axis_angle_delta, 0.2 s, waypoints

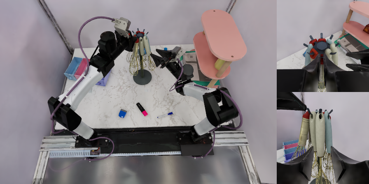R 397 -81 333, 64 65 41, 70 -71 4, 39. L 424 28 418, 82 -57 -3, -57 -82 4, 6. Camera -182 3 956, 48 2 -88, -2 -100 -3

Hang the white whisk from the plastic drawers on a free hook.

right position: -1.9 -2.5 0.0; rotation: -0.54 0.03 0.84 1.3; gripper: 3.9
left gripper: 0.3
